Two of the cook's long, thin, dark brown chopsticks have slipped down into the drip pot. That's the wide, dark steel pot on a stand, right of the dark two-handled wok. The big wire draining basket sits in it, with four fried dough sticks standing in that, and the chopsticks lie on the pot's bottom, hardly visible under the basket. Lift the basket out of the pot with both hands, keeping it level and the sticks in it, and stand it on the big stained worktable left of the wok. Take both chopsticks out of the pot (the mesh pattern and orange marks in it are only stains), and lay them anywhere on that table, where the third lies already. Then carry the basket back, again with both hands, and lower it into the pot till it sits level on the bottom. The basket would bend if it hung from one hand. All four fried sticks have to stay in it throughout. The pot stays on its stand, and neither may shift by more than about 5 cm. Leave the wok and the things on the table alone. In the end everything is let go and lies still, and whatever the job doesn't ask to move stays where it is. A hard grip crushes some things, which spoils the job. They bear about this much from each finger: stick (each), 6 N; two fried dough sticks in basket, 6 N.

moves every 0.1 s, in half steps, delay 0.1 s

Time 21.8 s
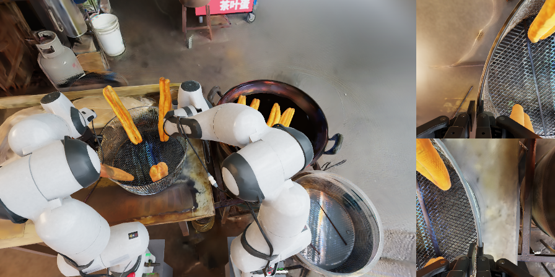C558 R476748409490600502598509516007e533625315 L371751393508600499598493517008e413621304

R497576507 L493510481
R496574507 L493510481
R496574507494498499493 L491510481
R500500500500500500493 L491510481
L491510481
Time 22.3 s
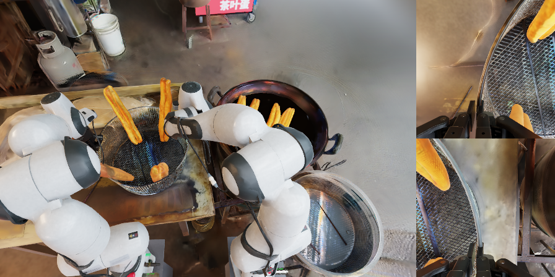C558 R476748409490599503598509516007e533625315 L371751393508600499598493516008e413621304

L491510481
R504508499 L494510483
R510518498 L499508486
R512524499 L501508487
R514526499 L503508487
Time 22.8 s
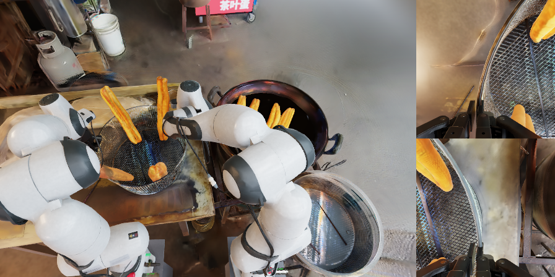C558 R474745409489599504598510517007e534624314 L370751393507600500598493518008e413621303

R514526499 L503508487
R518536500 L506506490
R523548501 L510506491
R525558500 L515504494
R529568501 L519504495
R530572503 L519504495
R528572504 L519504495
R526570506 L519504493
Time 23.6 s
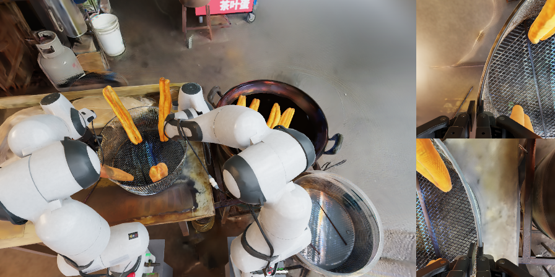C558 R476748408489599505598510516007e534624314 L371751393507600500598493517008e413621303

R525568509 L517506492
R523564509493498497493 L517506492
R521562509493498497493 L515506492
R521560509493498497493 L514506490
R519558510493498497493 L512506491
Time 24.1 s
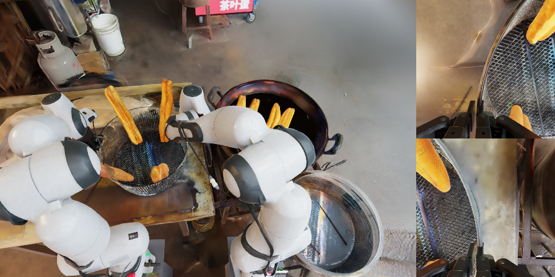C558 R477749408489599505598510515008e534624314 L372751394507600500598493516008e413621303

R519558510493498497493 L512506491
R519558510493498497493 L512506491
R519558510493498497493 L512506491
R519558510493498497493 L512506491
R514550505496500499493 L506504492500498500492
R510542498 L501502494500500500492
R510542498498502499528 L501502494500500500528
R510542498498502499528 L501502494500500500528
R510542498498502499528 L501502494500500500528
R517544492493498497514 L494502493500498500518
R524546490491498496500 L488500493500496502505
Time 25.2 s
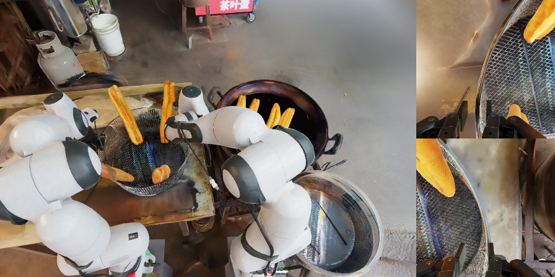C558 R475749409488599508598511514034e534624314 L373751394507600500599493514032e414621303

R529548491490498494500 L486498493
R529548491490498494500 L486496495
R527542494491498496500 L489496496
R522530499493498497500 L493496497
R513514501 L498496499
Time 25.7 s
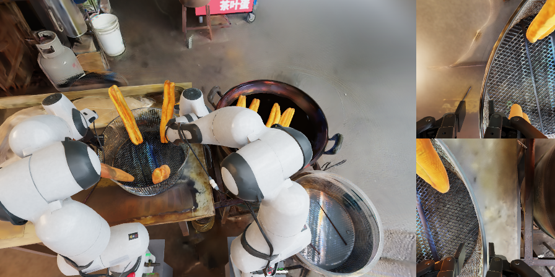C558 R477754407490599505599510513035e533625316 L372751393507600500599493515035e413621303

hold
R496490501
R496460501 L501486498
R500434498 L501474498
R515398492 L501464498
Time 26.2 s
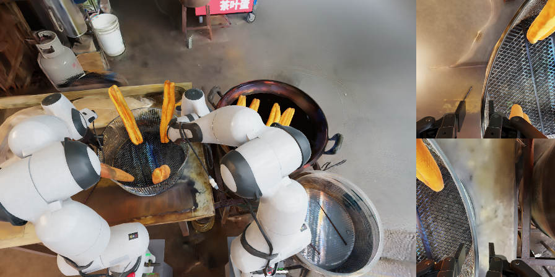C558 R478755408490599504599509515035e533625316 L372750393507600501599493516035e414620302

R531370484 L501458496
R586392471 L502460491
R636424457 L500466492
R675466448502500500500 L498478492494500501500
R695496437500498498500 L496488493494500501500
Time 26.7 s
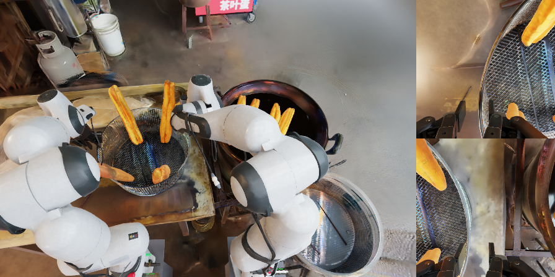C558 R489738407490599503598509516035e539621306 L372744394507600503598492516035e415619298

R695508429 L494496493492500502500
R686510427500496500500 L495498495492500502500
R680508426 L495498495492500502500
R677506425502496500500 L495498495494500501500
R675504425504494499492 L494498499
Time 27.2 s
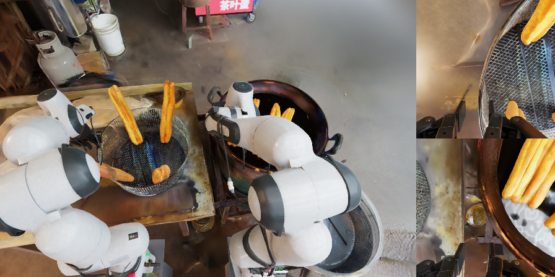C558 R525740398492600501598508518035e547617293 L372744393507600502599493516035e415619298

R677504423503492497492 L495498503
R678506421503492495493 L495498503
R678506419503492493500 L497500503
R674508418503492493500 L497504503
R671508416503492493500 L499506502
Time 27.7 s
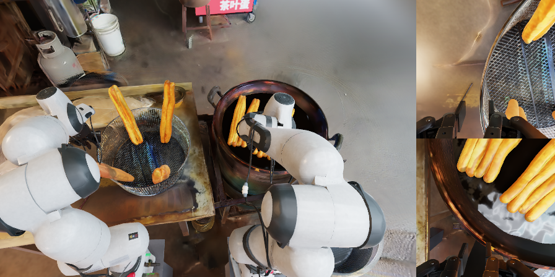C558 R559742387492600500597508523027e553617283 L372743393507600501599493516035e415619298

R668508413503490493500 L499506502
R666508411503490493500 L499506502
R664510410501490494500 L499506502
R662510410501490494500 L499506502
R661512408503490493500 L499504502
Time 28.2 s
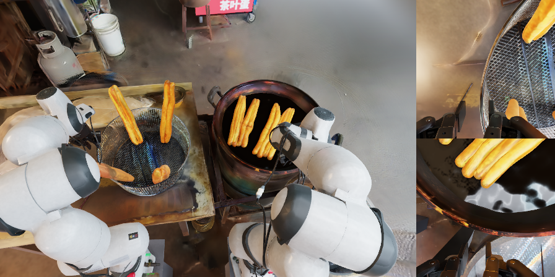C558 R592745372494600499596506528027e556617278 L372743393507600500599493516035e415619298

R661514408502492491500
R662518410502492491500
R664520412500492490500
R668524411498492490500
R674528409495492489500
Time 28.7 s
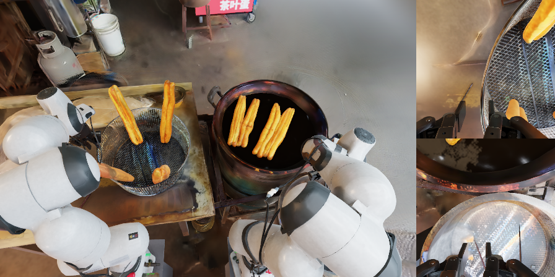C558 R620748354495600501594505533027e559618276 L372743393507600500599493516035e415619298

R676538409495492489500
R674550409493492489500
R661576415494494491500
R653598418492494492500
R635632429490496492500
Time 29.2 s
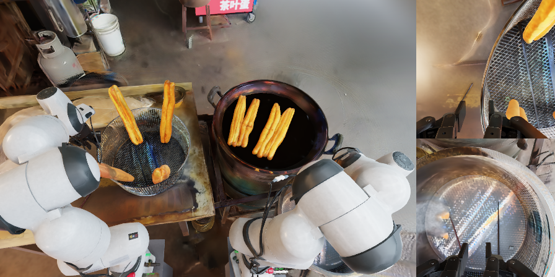C558 R648754337497600503593501538027e566620289 L372743393507600500599493516035e415619298

R621660436488496493500
R591686452486498493500
R566704466486498495500
R539710482489498498500
R525708492494500499500
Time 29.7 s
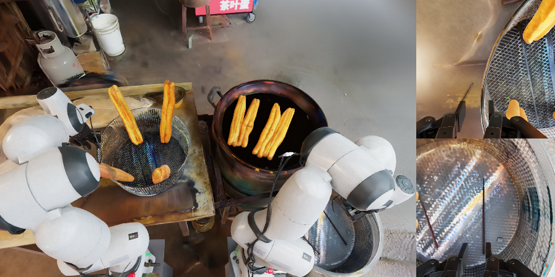C558 R665782328500600500592500540027e582633317 L372743393507600500599493516035e415619298

R518690498
R516676500
R515646501
R513624501
R511590504
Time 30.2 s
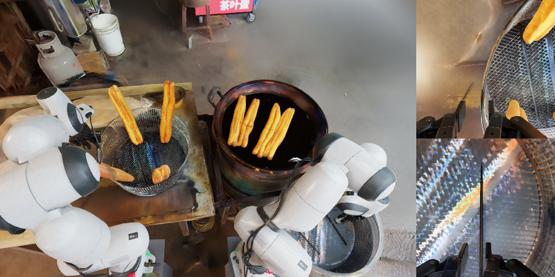C558 R666815326500600497591502540027e601654328 L372743393507600500599493516035e415619298

R509566504
R507538504
R505518503
R503508503
R500504502
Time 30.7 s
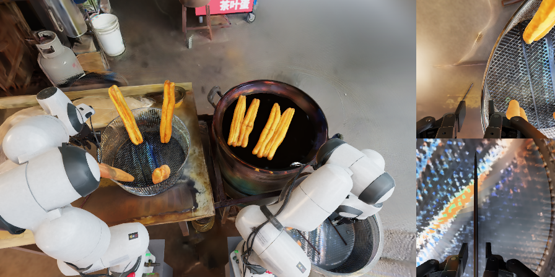C558 R668825327500600497591501540027e607663329 L372743393507600500599493516035e415619298

R498504500
R496506499
R496504499
R495504497
R495502495
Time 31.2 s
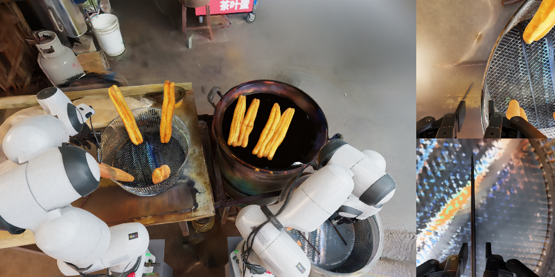C558 R668825327500600498592500540027e608663328 L372743393507600500599493516035e415619298

R495502497
R495500497
R496500499
R496498499
hold
hold
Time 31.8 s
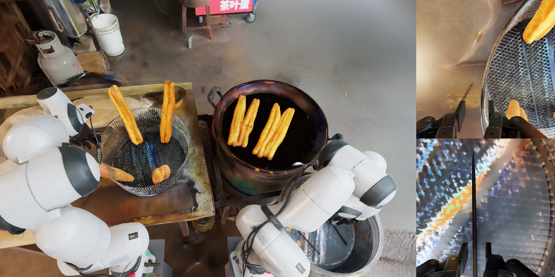C558 R668826327500600498592500539027e608663327 L372743393507600500599493516035e415619298

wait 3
R496500499502498500500
R493504497
R493508497
R496512499502498501500
R500514498
R503516497
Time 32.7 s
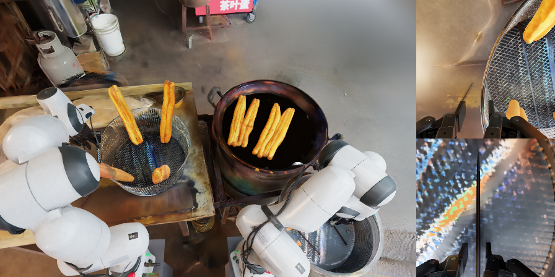C558 R666826327501600499591500541027e608663327 L372743393507600500599493516035e415619298

R503518497
R506522499
R506522501
R508524500
R511524502
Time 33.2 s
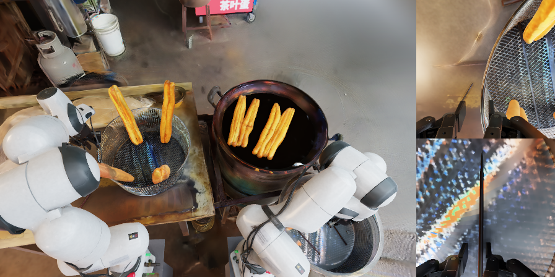C558 R665828326500600498591500541027e609664327 L372743393507600500599493516035e415619298

R513524503
R500500500500500500500
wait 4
R500496500
R500496500500500500473
R500496500500500500473
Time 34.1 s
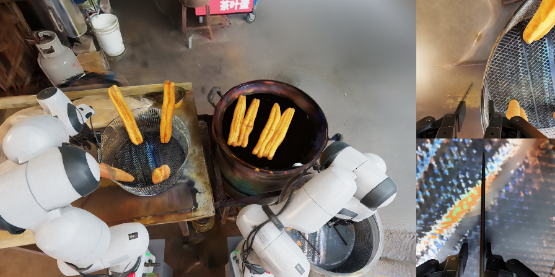C558 R665829326500600498591500541026e609665327 L372743393507600500599493516035e415619298

R500496500500500500476
R498496500500500500493
R498496500500500500495
R498496500500500500495
R498496500500500500495
R498496500
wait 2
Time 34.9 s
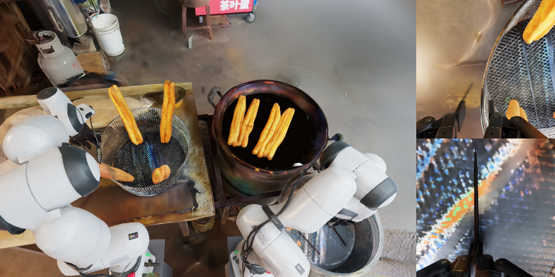C558 R665828326500600498591500541005e609665327 L372743393507600500599493516035e415619298

hold
hold
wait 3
R502484500
R502466500
R502432500
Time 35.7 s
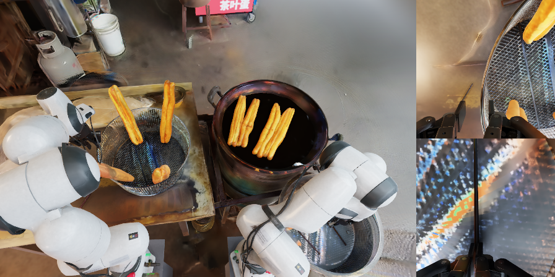C558 R665827326501600499591500541005e608663326 L372743393507600500599493516035e415619298

R499404496
R495364495
R491336496
R487314497
R484304500501504506495
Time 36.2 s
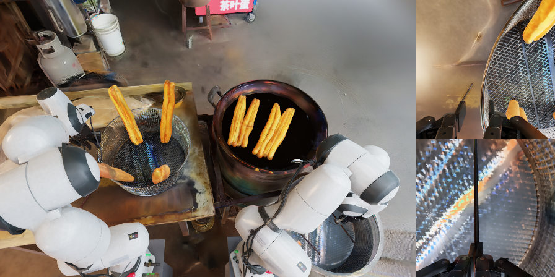C558 R667809326502600498590499543005e600650324 L372743393507600500599493516035e415619298

R482300500501504506495
R482302500
R477306507503504503495
R471308517503506503495
R451324546503508503495
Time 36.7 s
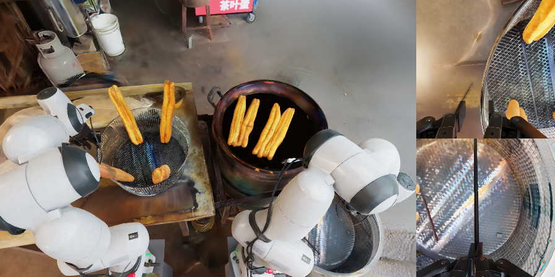C558 R665774327500600497590501543005e580629312 L372743393507600500599493516035e415619298

R435338571503510505495
R413378601503510505495
R401414620503512505495
R394454626499512506495
R391482629497512505495
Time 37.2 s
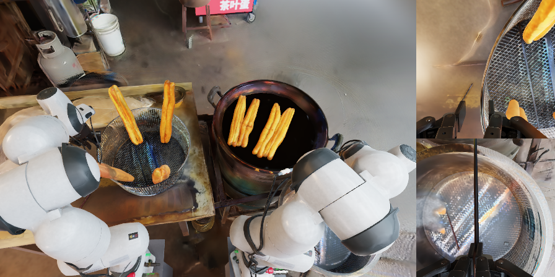C558 R650750343496600499592504538005e566619293 L372743393507600500599493516035e415619298

R389498623495514505495
R387502619495514505495
R379502613496516509495
R372500609498518511495
R363500598498518511495
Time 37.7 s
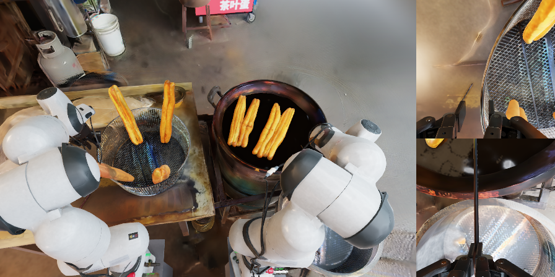C558 R624751366491600497594509533005e562619294 L372743393507600500599493516035e415619298

R357500590498520511495
R346500578498520511495
R339498567499520513495
R333496552501520512495
R331494540503520512495
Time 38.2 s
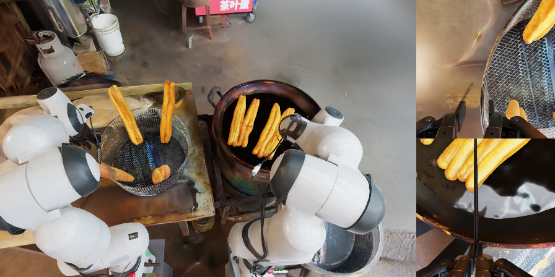C558 R593754380485599495596516524005e558618297 L372743393507600500599493516035e415619298

R327492527503520512495
R328490518505520511495
R325490507505520511495
R325490498505520511495
R326490488505520511495
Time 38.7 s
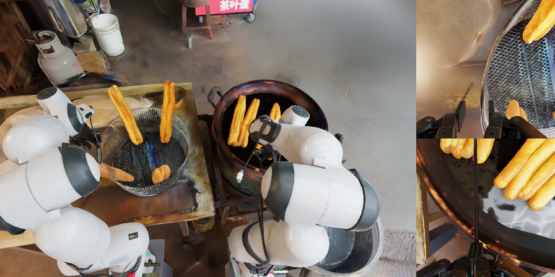C558 R559756382478597495596523516005e554618293 L372743393507600500599493516035e415619298

R327490480505520511495
R327490473505518511495
R326488467503518512495
R325488465503518512495
R325490465502516510495
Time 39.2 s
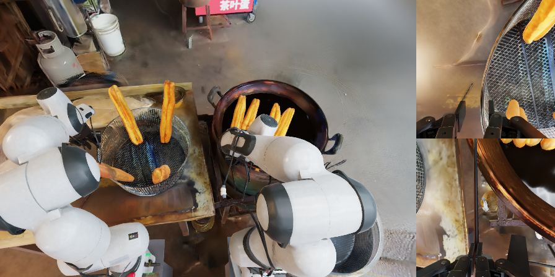C558 R526757374472596496596528508005e550617287 L372743393507600500599493516035e415619298

R330512468504516509495
R332532470504514509495
R355576479502514508495
R378618488499512506495
R415648506499508502495
